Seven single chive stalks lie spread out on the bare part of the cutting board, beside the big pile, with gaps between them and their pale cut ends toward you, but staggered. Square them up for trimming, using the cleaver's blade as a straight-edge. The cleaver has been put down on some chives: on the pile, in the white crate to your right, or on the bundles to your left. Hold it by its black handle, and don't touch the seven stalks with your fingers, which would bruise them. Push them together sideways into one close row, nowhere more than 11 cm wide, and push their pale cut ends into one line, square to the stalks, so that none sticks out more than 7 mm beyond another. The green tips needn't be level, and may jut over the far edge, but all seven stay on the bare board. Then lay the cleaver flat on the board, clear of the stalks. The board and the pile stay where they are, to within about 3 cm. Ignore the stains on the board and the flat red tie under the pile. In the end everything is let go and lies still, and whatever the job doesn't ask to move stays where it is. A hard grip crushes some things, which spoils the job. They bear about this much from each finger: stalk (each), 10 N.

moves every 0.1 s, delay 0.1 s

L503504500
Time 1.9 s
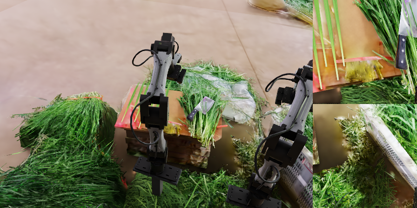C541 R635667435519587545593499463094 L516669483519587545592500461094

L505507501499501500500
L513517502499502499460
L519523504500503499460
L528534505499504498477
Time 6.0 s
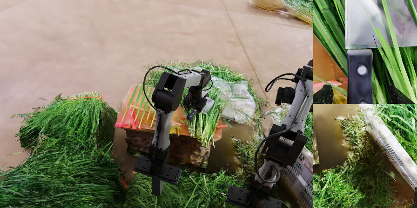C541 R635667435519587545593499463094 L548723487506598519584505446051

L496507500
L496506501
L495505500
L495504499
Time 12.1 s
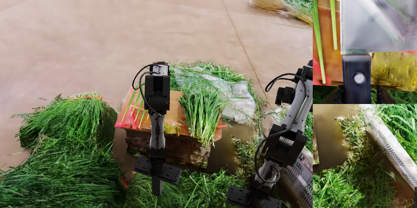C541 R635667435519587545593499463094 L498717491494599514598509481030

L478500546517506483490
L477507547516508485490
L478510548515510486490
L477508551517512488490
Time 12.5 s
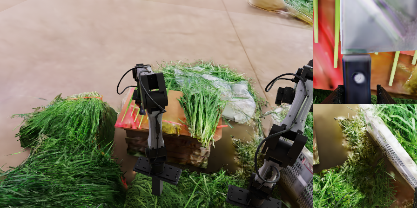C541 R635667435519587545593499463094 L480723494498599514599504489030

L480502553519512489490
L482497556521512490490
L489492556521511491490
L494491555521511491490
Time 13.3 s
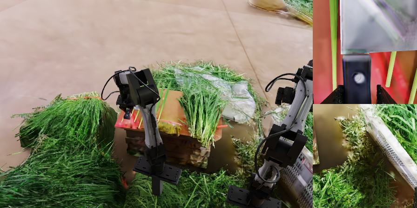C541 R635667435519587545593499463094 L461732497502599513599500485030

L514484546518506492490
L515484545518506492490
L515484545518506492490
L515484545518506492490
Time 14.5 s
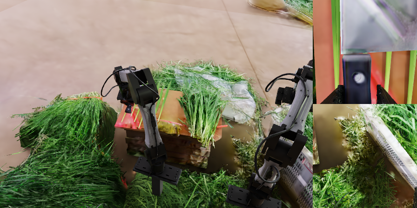C541 R635667435519587545593499463094 L464729508509596527598496480030

L501499501
hold
hold
hold
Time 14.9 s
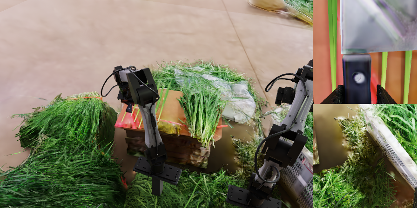C541 R635667435519587545593499463094 L465728509511595529598495480030

L500501498
L500501498
L500501498
L500501498
L500501498
hold
L497501499500500503490
L494500501500500505490
L487499503502500512490
L481498505503500519490
L475497507504500525490
L471494506505500528490
L468489507506500531490
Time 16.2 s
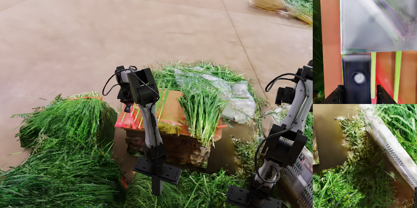C541 R635667435519587545593499463094 L462731511500596529597507478029

L465483509508500533490
L464477511510500534490
L464474513511499535490
L464472513512499536490
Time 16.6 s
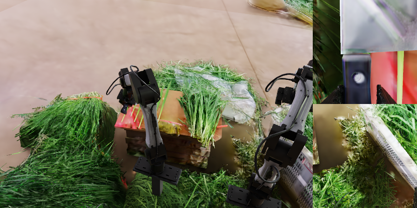C541 R635667435519587545593499463094 L456733512480593532592529475029

L464471513512498536490
L464470513513498535490
L463471512513496535490
L465476508511495531490
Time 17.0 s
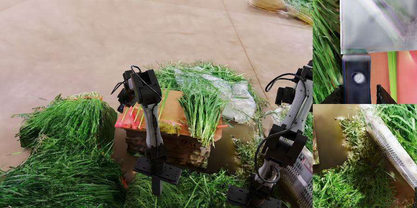C541 R635667435519587545593499463094 L452733516461583540581551473029

L468481504509493526490
L472486501508492520490
L476492498506492516490
L481497498505493512490
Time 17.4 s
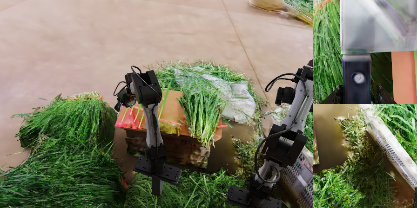C541 R635667435519587545593499463094 L448732518449573546572565475029

L483498497504493510490
L484500496503493509490
L485502494502493508490
L486503494502493508490
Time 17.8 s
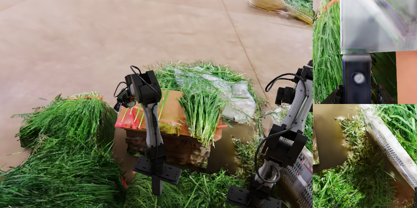C541 R635667435519587545593499463094 L447733520447571548570568477029

L486504492501493508490
L487504492501493507490
L486503491500493507490
L487503491500493507490
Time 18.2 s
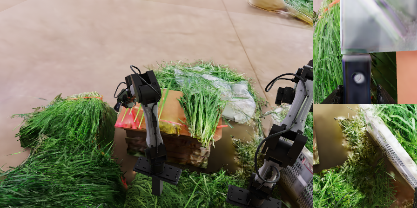C541 R635667435519587545593499463094 L447733520447570548570568478029

L487502491500493507490
L487502491500493507490
L487502491500493507490
L488502492500493507490
L489502492499494506490
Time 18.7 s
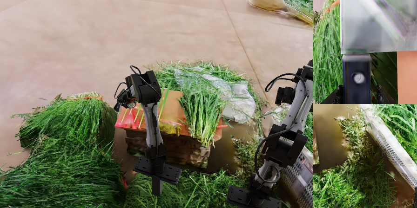C541 R635667435519587545593499463094 L446733520446568549569570479029

L490502492498494504490
L492502491497495503490
L495502492497497501490
L497501493497498500490
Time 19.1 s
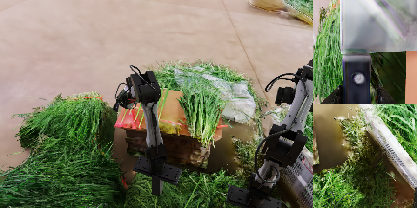C541 R635667435519587545593499463094 L444733520441565548566573483029

L500501495
L501502497
L501502497
L501502497
L502502497
L502502497
L502502497
L501501498
L501501498
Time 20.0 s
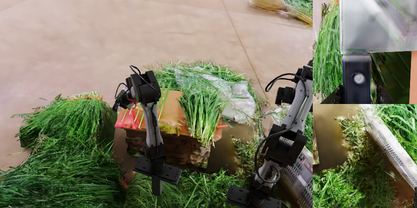C541 R635667435519587545593499463094 L443733519439565546566574483029

L502501498
L502500498
L502500498
L502500499
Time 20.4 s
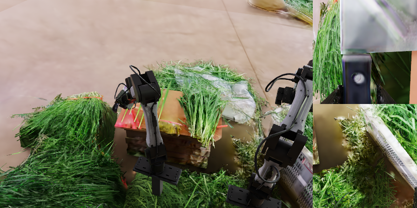C541 R635667435519587545593499463094 L443733519440565546566573483029

L502500500
L502500501
L502500501
L502500501
L506500501
L510500501
L521501502500500500490
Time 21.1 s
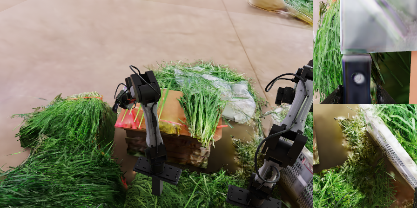C541 R635667435519587545593499463094 L443733518440566545567573483029

L529501502500498500490
L539502503
L546502505500499499490
L549502506
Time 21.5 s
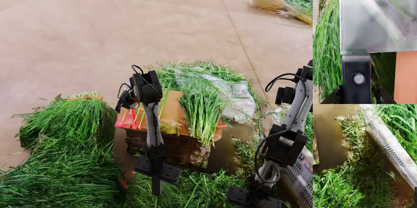C541 R635667435519587545593499463094 L449733517437566542567573485029

L549502506500499498490
L548502506
L549502507501499497490
L548502508501500496490
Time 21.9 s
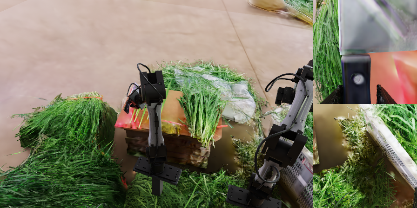C541 R635667435519587545593499463094 L460733517435566539566574486030

L545502509502501496490
L536502510502501497490
L529501510503500498490
L526501511503501498490
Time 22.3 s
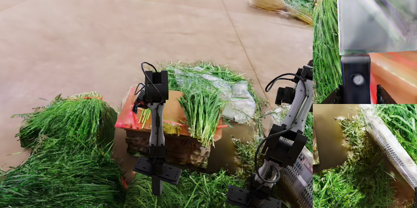C541 R635667435519587545593499463094 L471734516436568537568572485030

L525501512504501499490
L523501513504501499490
L521501514504501499490
L518501515504501499490
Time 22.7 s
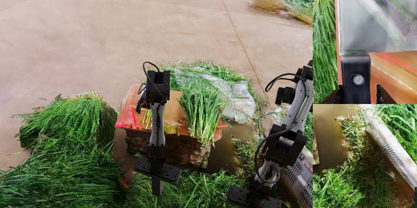C541 R635667435519587545593499463094 L476733516437568536569571485029

L518502515504502500490
L519502515504502500490
L520502516504502500490
L518502516504502499490
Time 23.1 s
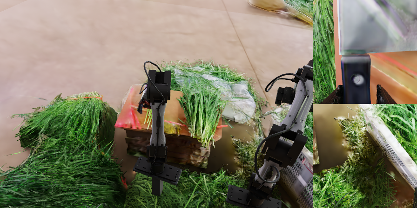C541 R635667435519587545593499463094 L478733515436568535568572486029

L515502515504503499490
L513502515505503499490
L512503515504503499490
L512503515504503499490
L512503514504503499490
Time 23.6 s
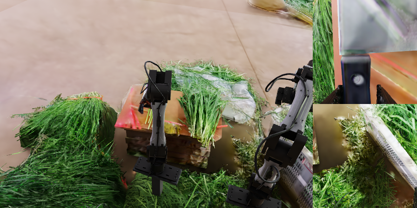C541 R635667435519587545593499463094 L479733516436568535568572486029

L511502513504503499490
L509502512503502499490
L506501510503502499490
L505501508503501498490
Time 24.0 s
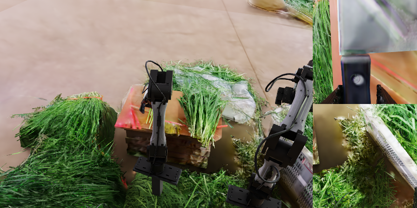C541 R635667435519587545593499463094 L481734517436567537567573485029

L503501505503501498490
L502501504503500498490
L502501504503500498490
L501500503502499498490
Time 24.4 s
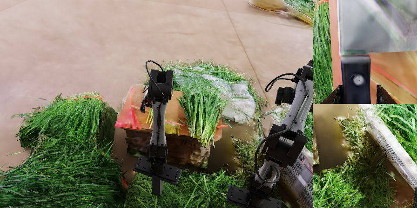C541 R635667435519587545593499463094 L481734518436567538567573485029

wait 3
L498499501
L497499502
L491497503502497499490
L485496504501496499490
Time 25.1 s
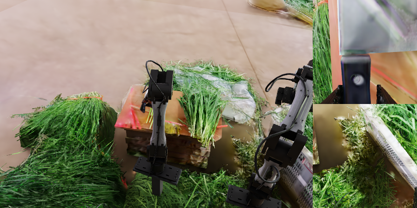C541 R635667435519587545593499463094 L482734519437567538567572485029

L479490505501495499490
L474483504501494500490
L474469499500494502490
L475455496500494504490
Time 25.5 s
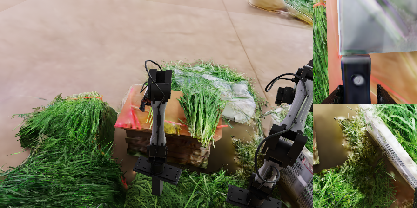C541 R635667435519587545593499463094 L480734521440570538572569487029

L480448492500493504490
L482442488502491503490
L487448479505484500490
L491454473509477496490
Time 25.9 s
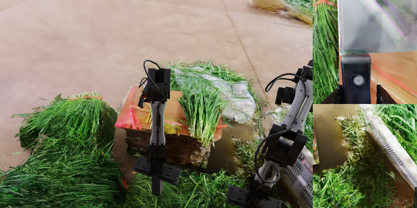C541 R635667435519587545593499463094 L478729522440572534573567487029

L496465467512471493490
L500473464513467491490
L505476463513466490490
L508475465514465490490
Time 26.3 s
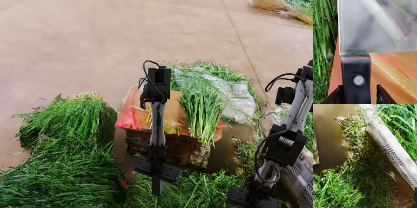C541 R635667435519587545593499463094 L480727516441577525581559509029

L508475466515464490490
L508477466514464490490
L509478466514464490490
L509477468513464490490
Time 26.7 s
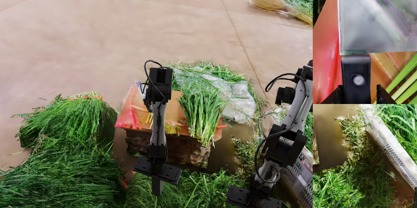C541 R635667435519587545593499463094 L486729509448584515581543540029

L511476469513465491490
L511474471513465491490
L512474472513465491490
L511475472512465490490
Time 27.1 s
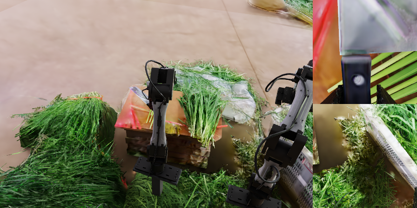C541 R635667435519587545593499463094 L494730503457590509569526567029

L510476472511467491490
L509478472509469491490
L505480472507473494490
L502483472504477495490
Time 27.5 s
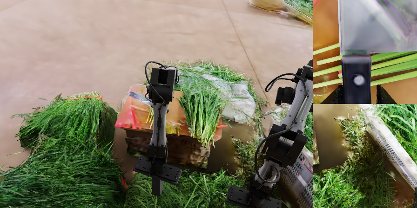C541 R635667435519587545593499463094 L502729501469594509548507587029

L497484473501482498490
L493483475500487501490
L490482477499491503490
L488482477498495505490
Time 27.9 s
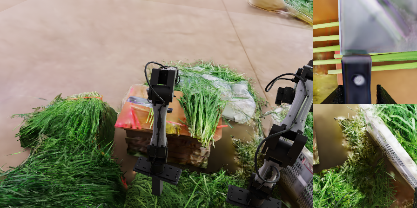C541 R635667435519587545593499463094 L505729499475596509534501594029

L486482478498497505490
L485482478497498506490
L485482479497498506490
L486483481498498506490
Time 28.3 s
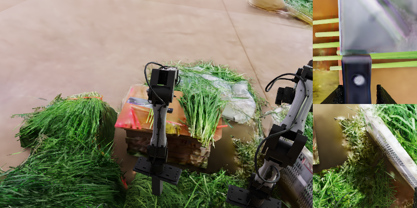C541 R635667435519587545593499463094 L505728498475597509532500595029

L487488484497498506490
L489494488497499505490
L492499493497500504490
L495501497498500503490
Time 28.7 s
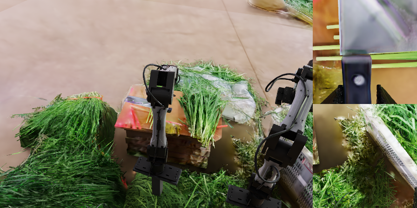C541 R635667435519587545593499463094 L503724495472596507531502595029

L497500499
hold
hold
hold
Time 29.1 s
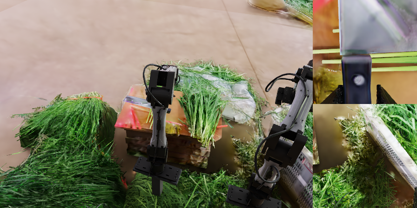C541 R635667435519587545593499463094 L502724494470595506531504595029

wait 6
L501501498
L502502494499500499490
L503502484496500500490
L504503474494500500490
L505502459491499500490
L508499449489498500490
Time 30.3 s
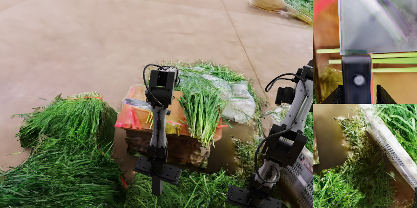C541 R635667435519587545593499463094 L502726490469595502531508595029

L510498442488498499490
L510499438486497499490
L510501438486497498490
L510501441485496498490
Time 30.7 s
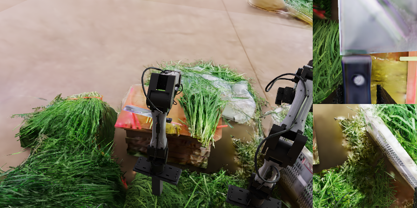C541 R635667435519587545593499463094 L503726475467594493530518594029

L510501449487496498490
L509500455488496498490
L507500463490496498490
L506499469491497497490
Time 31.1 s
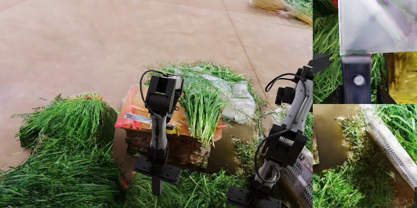C541 R635667435519587545593499463094 L505726464466593485529526592029

L505499475492497497490
L504498479493498497490
L504498481493498498490
L504498482494498498490
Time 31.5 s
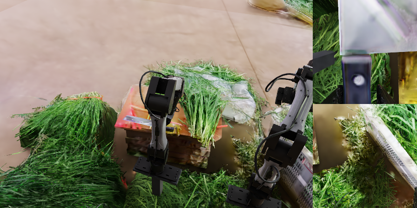C541 R635667435519587545593499463094 L505726461467593483528527592029

L504499482494498498490
L504499482494498498490
L503499485494499498490
L502499490496499499490
L501499494
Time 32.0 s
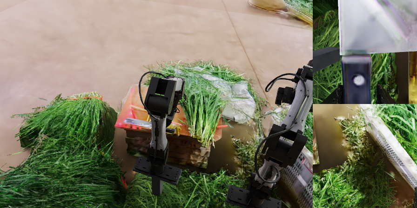C541 R635667435519587545593499463094 L506726458468592479527530591029

L500500497
hold
hold
hold
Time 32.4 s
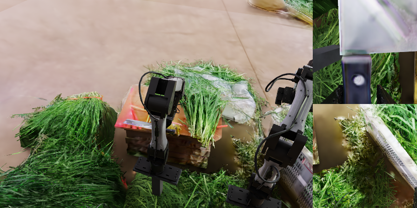C541 R635667435519587545593499463094 L506726456468592477527532591029

hold
L500503501497500501490
L501505501495500501490
L502512502488499503490
L503518504483498504490
L504516506485498503490
L504513506489498502490
L503510505492498501490
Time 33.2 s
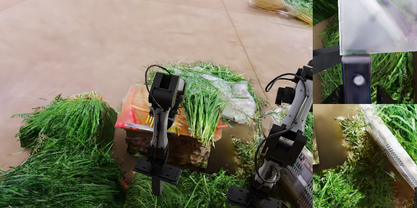C541 R635667435519587545593499463094 L506731457465587464525545586029

L502510504492498502490
L501510503492498502490
L501509503494498501490
L501509504496498501490
